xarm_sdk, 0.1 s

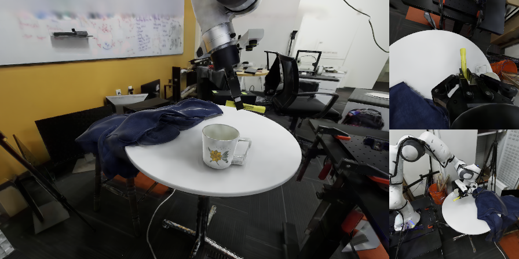R 486 13 125, -43 9 -90, -16 97 17, 17. Camera 460 521 282, 27 -85 -45, -94 -33 4
arm.set_servo_cartesian([485.9, 13.5, 124.6, 169.0, -24.0, -165.9])
arm.set_gripper_position(163)

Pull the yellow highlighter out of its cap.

arm.set_servo_cartesian([494.2, -7.2, 82.4, 174.1, -27.8, -174.2])
arm.set_gripper_position(0)
